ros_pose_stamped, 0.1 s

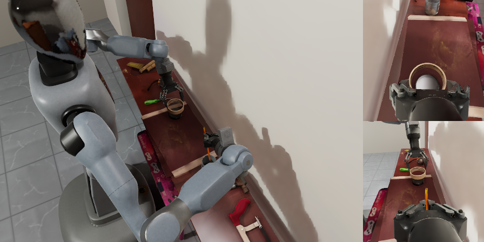R 442 -161 199, 2 80 -60, 100 -5 -2, 6. L 421 132 83, 6 -50 -87, -99 -11 -1, 87. Camera 82 -748 1201, 23 55 -80, 92 -40 0
right_pose: {position: {x: 0.4416, y: -0.1609, z: 0.1988}, orientation: {x: -0.650, y: -0.614, z: -0.317, w: 0.317}}
right_gripper: {position: 0.0064}
left_pose: {position: {x: 0.4212, y: 0.1318, z: 0.0828}, orientation: {x: 0.720, y: -0.644, z: 0.195, w: 0.170}}
left_gripper: {position: 0.0875}

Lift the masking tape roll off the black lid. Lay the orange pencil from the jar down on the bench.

right_pose: {position: {x: 0.4414, y: -0.1586, z: 0.2055}, orientation: {x: -0.649, y: -0.614, z: -0.317, w: 0.317}}
right_gripper: {position: 0.0000}
left_pose: {position: {x: 0.4198, y: 0.1314, z: 0.0823}, orientation: {x: 0.720, y: -0.644, z: 0.194, w: 0.171}}
left_gripper: {position: 0.0462}
